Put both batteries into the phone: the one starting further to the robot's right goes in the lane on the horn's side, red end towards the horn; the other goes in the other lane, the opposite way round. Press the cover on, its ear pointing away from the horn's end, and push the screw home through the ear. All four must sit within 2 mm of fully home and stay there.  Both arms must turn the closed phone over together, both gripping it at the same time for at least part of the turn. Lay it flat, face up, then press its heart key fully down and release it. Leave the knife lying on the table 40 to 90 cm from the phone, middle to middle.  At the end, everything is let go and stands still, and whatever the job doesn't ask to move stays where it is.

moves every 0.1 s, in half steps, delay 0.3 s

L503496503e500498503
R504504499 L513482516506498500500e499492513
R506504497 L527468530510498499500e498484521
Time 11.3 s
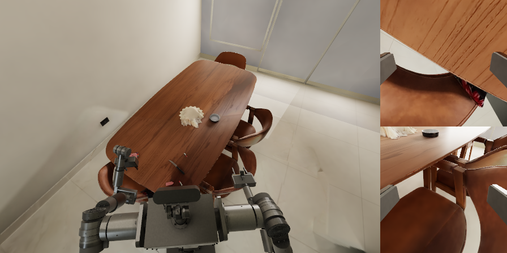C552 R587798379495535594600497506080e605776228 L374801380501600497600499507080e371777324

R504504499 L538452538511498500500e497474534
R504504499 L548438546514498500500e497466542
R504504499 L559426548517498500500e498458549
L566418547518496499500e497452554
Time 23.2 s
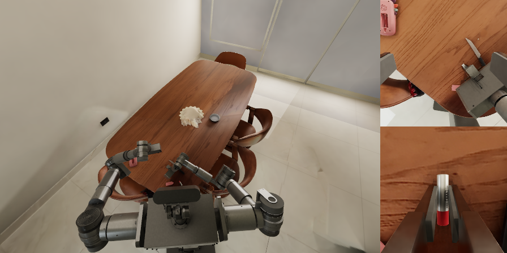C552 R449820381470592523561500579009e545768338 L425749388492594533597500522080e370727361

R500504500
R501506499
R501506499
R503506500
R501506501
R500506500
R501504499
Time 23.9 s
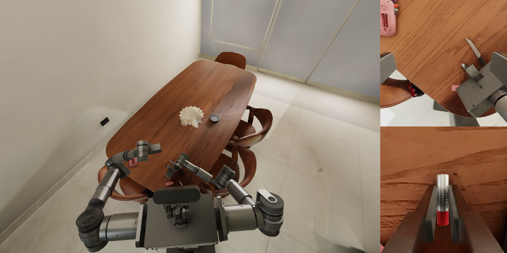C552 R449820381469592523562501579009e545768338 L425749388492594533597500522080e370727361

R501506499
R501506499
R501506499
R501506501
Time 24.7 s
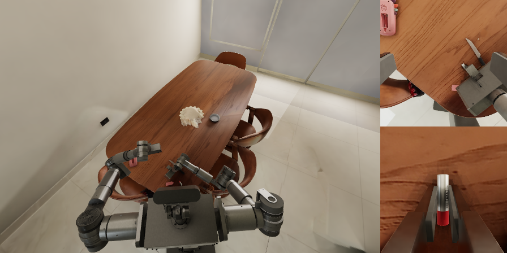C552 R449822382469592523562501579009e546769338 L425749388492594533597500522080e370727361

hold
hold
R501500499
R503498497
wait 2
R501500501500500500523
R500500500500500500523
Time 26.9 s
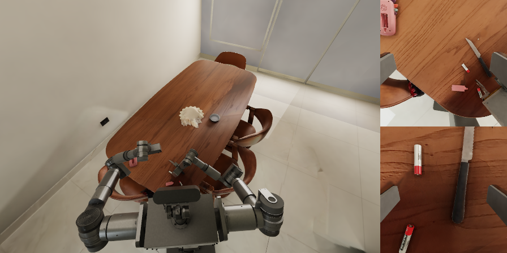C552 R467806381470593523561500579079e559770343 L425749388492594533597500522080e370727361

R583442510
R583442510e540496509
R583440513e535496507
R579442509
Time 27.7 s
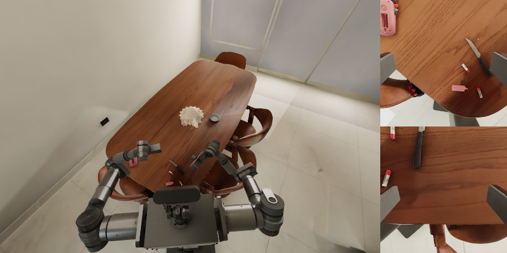C552 R501782384470592523562501578079e578767349 L425749388492594533597500522080e370727361

hold
L496506504e499500499
L489522514493500501500e487508496
L477544525486500500500e473516490
L463564534482500498500e458526483
L445582541479500498500e446530474
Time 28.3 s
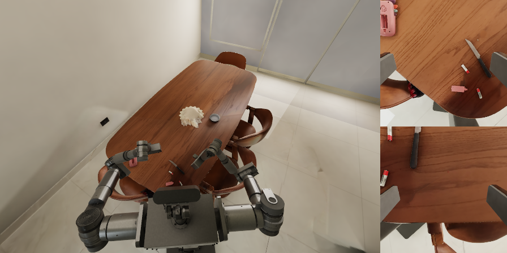C552 R503781384470592524562501578079e579767350 L425750389492594532598500522080e369728360

L429598548477498497500e438534469
L411610549477498497500e432534463
L391616546479498496500e430534457
L377618540482496496500e428532453
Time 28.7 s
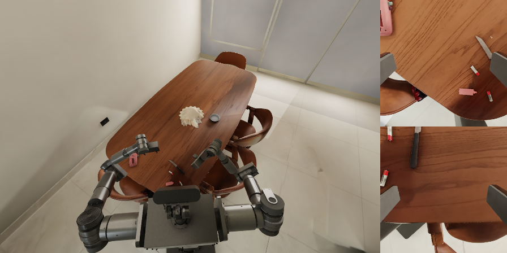C552 R503781384470592524562501578079e579767350 L417764397495598519598502519080e361733356

L368616532486496497500e432526452
L367608522489496497500e438522452
L370596511490494499500e445518456
L384580502494496500500e456512462
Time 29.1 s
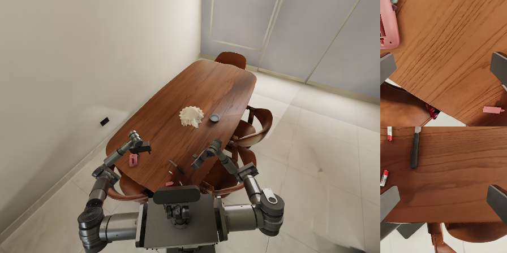C552 R503781384470592524562501578079e579767350 L395788407499600506598500518080e347739348

L409558499497496500500e466508472
L446534497e482504484
L479512496e494500494
L494502497
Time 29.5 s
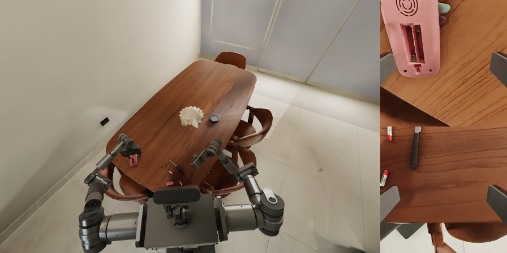C552 R503781384470592524562501578079e579767350 L371807410501600501598499520080e337742339

hold
hold
hold
L497524500e504508499
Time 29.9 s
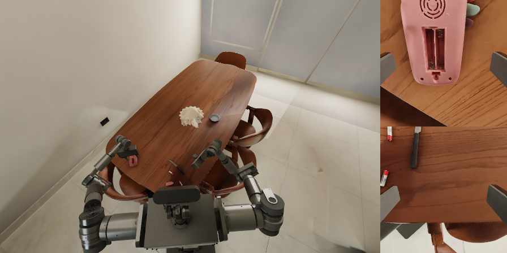C552 R503781384470592524562501578079e579767350 L366810409500600500598500521080e334743337

L489568497499502501500e506524489
L486576491e506526486
L494540491e503514492
L499510496
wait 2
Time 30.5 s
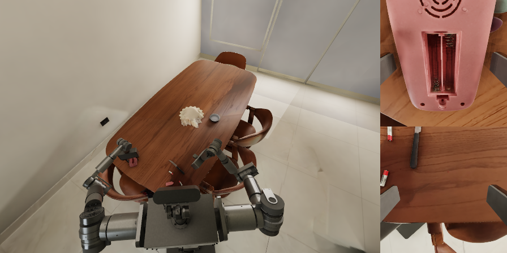C552 R503781384470592524562501578079e579767350 L364820409500600499598500521080e335746336

hold
L501500501501502501495
L501500501501502501495
L500500500500500500492
L500500500500500500492
L500500500500500500492
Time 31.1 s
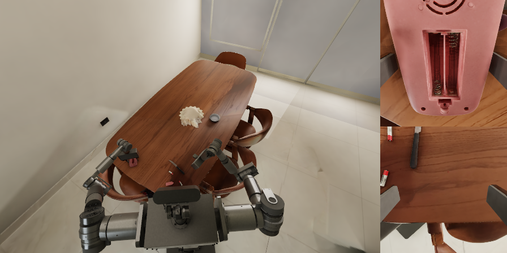C552 R503781384470592524562501578079e579767350 L364821409499600500598501520077e335747335

L500500500500500500492
L500500500500500500492
L500500500500500500495
L500500500500500500495
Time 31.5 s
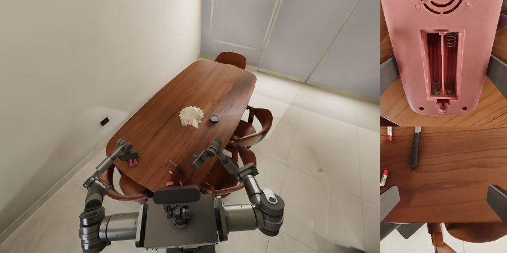C552 R503781384470592524562501578079e579767350 L364821409499600500598501520067e335747335

L510488496500500500506
L520478494
L524484496
L527494496
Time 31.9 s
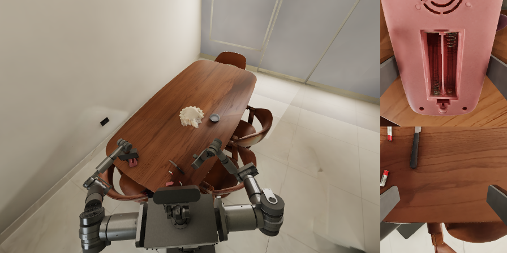C552 R503781384470592524562501578079e579767350 L364821408499600500598501520067e335747335

L527496493
L528498492
L528498492
L527498493
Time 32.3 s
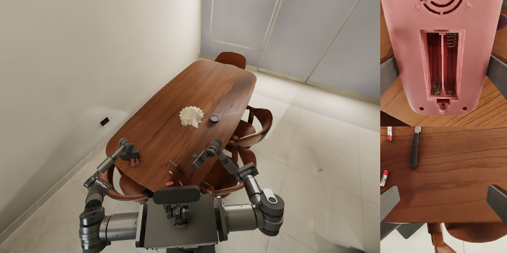C552 R503781384470592524562501578079e579767350 L369818408500600500598500520067e336747336

L528498495
L528500495
L528500495
L530500493
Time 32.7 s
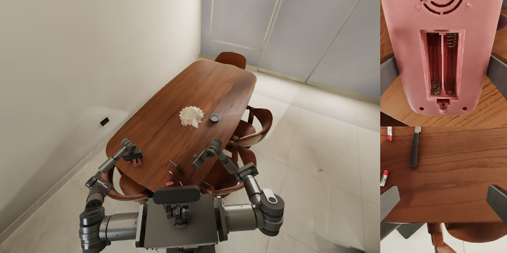C552 R503781384470592524562501578079e579767350 L375817406500600500598500520067e338748336

L530500493
L528500495
L528500495
L523498494
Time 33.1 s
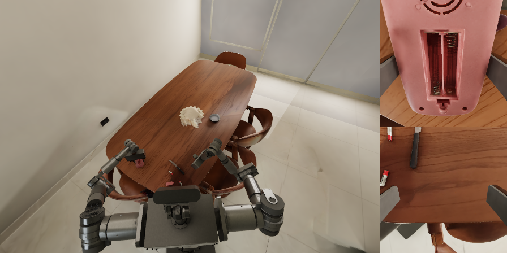C552 R503781384470592524562501578079e579767350 L381817405500600500598500520067e340749337

L524500496
L527502496
L528502495
L530500493
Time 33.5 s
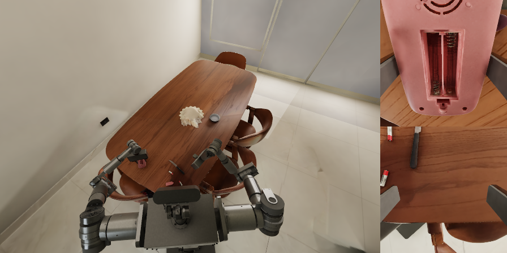C552 R503781384470592524562501578079e579767350 L386817404500600500598500520067e342751338

L530500493
L528502495
L528502495
L523502494
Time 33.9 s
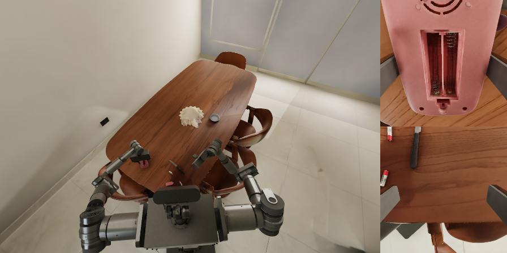C552 R503781384470592524562501578079e579767350 L391817402500600500598500520067e345752339

L523502494e520518497
L525504494e524520499
L533506493
L530506493
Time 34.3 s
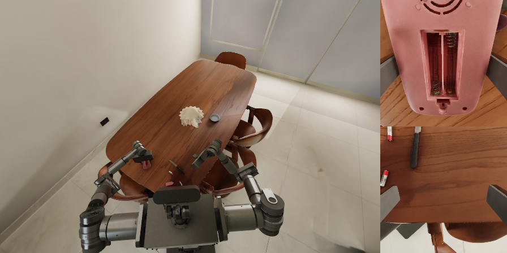C552 R503781384470592524562501578079e579767350 L396817401499600500598501520067e348753340

L530506493
L525504494
L524508496
L524514496e524520496
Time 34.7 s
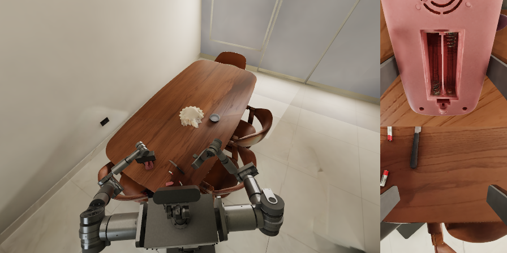C552 R503781384470592524562501578079e579767350 L402818400500600500598500520067e353756340

L517510497e520518494
L509508497
L501506499
hold
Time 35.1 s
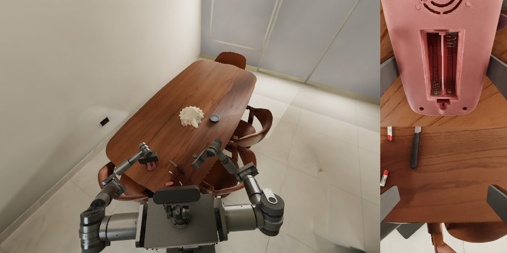C552 R503781384470592524562501578079e579767350 L407820399499600500598501520067e356758340

hold
L500500500500500500514
L500500500500500500513
hold
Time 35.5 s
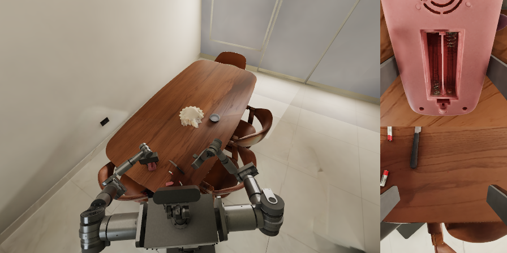C552 R503781384470592524562501578079e579767350 L407821399499600500598501520067e357759340

hold
hold
hold
L500470500
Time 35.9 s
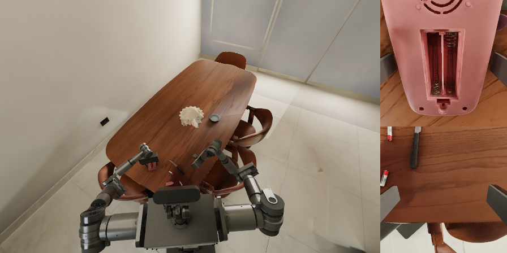C552 R503781384470592524562501578079e579767350 L407821399499600500598501520080e357759340

L500440500
L500436506501500499495
L500446506501500499495
L501470504500500500492
L501492504500500500492
L501498501501500499492
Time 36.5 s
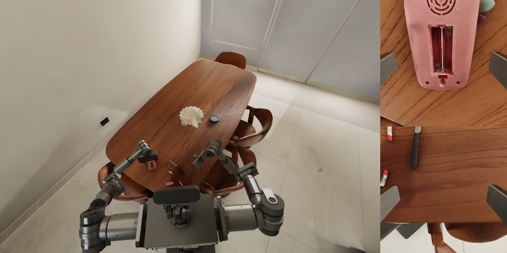C552 R503781384470592524562501578079e579767350 L408811399500600499598500519077e357756342

L500500500500500500492
L499500499500500500492
L501500499500500500492
L500500500500500500492
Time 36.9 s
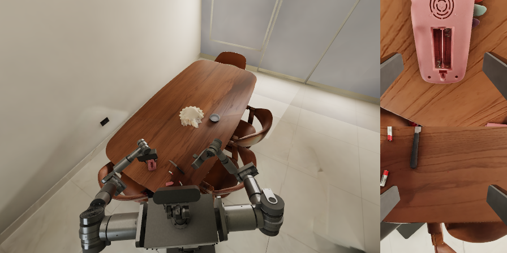C552 R503781384470592524562501578079e579767350 L408809399500600500598500519066e357755343

L500500500500500500492
L500500500500500500492
L500500500500500500492
L500500500500500500492
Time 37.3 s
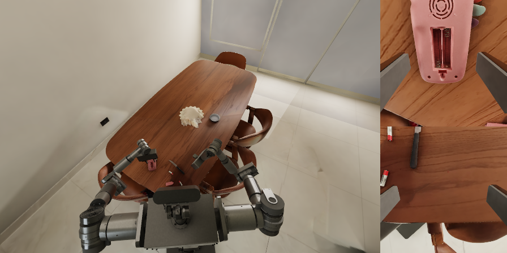C552 R503781384470592524562501578079e579767350 L408808399500600500598500519054e357755343

L500500500500500500492
L500500500500500500492
L500500500500500500492
L500500500500500500494
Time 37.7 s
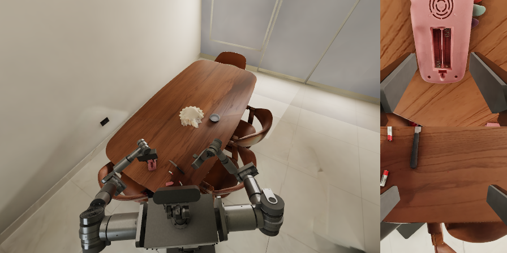C552 R503781384470592524562501578079e579767350 L408808399500600500598500519043e357755343

hold
hold
hold
L500484500
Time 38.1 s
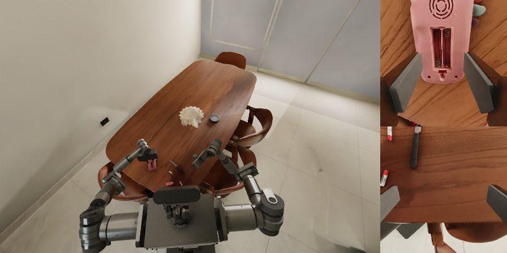C552 R503781384470592524562501578079e579767350 L408808399500600500598500519034e357755343

L500470500
L500480503
L500494503
hold
hold
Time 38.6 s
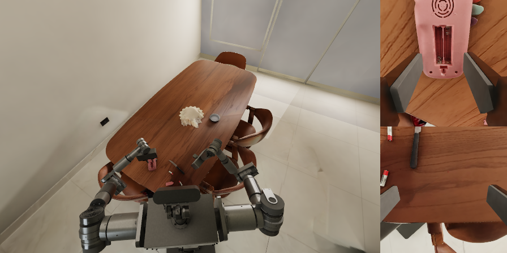C552 R503781384470592524562501578079e579767350 L407806399500600499598500520034e357754344

L506504497501498501500e506504500
L521514490501490504500e524516499
L545528480499482507500e548528497
L569536471500476508500e571540495
L586538462504472510500e586548488
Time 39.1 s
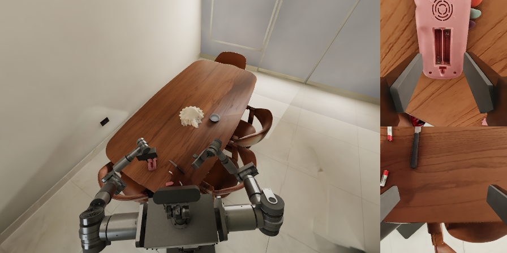C552 R503781384470592524562501578079e579767350 L408805399499600501597501522034e359754344

L601536457506468509500e599550481
L609530451508464506500e608548475
L613518450510464504500e608542469
L609508448511466503500e605534467
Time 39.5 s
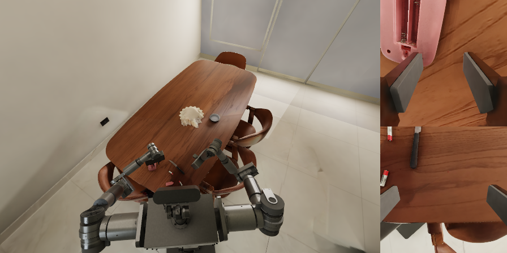C552 R503781384470592524562501578079e579767350 L422812393491600502590507543034e373762342

L601498454514466500500e596526467
L585492458511472497500e581518468
L564490468509480497500e562510475
L540492480504488499500e538504485
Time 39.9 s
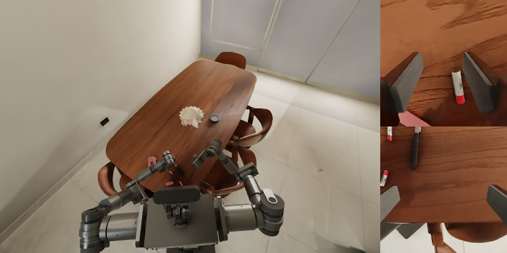C552 R503781384470592524562501578079e579767350 L443815384485598508573505569034e394770336

L517498492e517500494
L506500497
hold
hold
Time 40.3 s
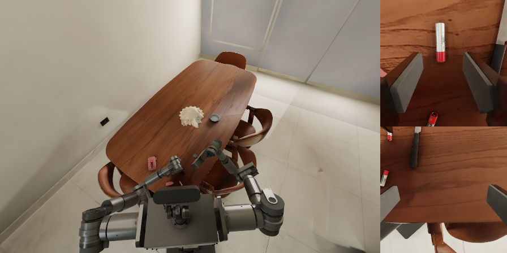C552 R503781384470592524562501578079e579767350 L454813379484598512563501578034e405772332

hold
L499520501e500510489
L496556501501498499500e497526469
L494564497e497530463
L496534493e500516480
L499510496
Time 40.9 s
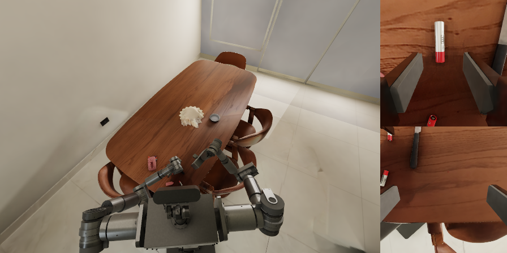C552 R503781384470592524562501578079e579767350 L454816379484598512562500578034e406774330

hold
hold
hold
L501500499
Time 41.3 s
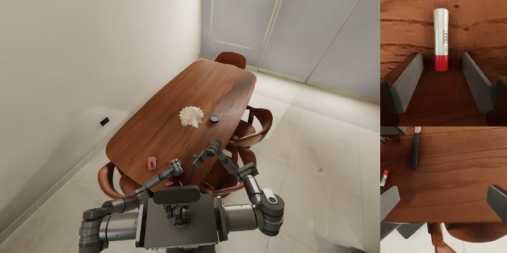C552 R503781384470592524562501578079e579767350 L453823379485598512562500579034e406777326

hold
L501500499500500500495
L500500500500500500495
L500500500500500500489
L500500500500500500489
L500500500500500500489
L500500500500500500489
L500500500500500500492
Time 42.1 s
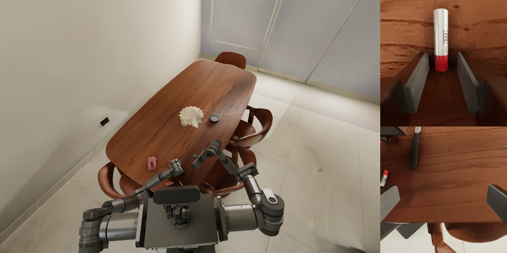C552 R503781384470592524562501578079e579767350 L453823379485598512562500579022e406777326

L500500500500500500494
L500500500500500500495
L500500500500500500495
L500500500500500500495
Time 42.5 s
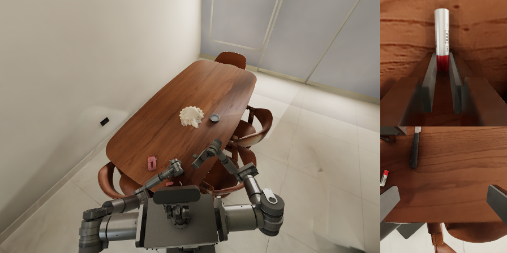C552 R503781384470592524562501578079e579767350 L453823379485598512562500579009e406777326

L499484499500500500505
L500470500
L483454511
L466440522
L460436528
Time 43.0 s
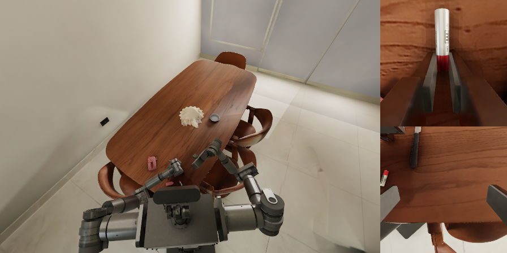C552 R503781384470592524562501578079e579767350 L453821378484598512562501579009e405776327

L457436528
L456436527e466468542
L456436527e460464545
L470462521494544506500
